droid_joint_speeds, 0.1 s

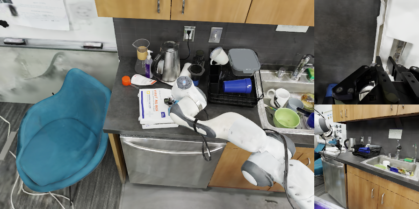R joints 35 62 -16 -48 3 128 36, 794 369 67, 37 -2 -93, 13 99 3, 18. Camera -56 654 1208, 60 -13 -79, -21 -98 0

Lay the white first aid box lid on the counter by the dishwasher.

[0.00, 0.01, 0.00, 0.01, 0.00, -0.01, 0.00, 1.00]
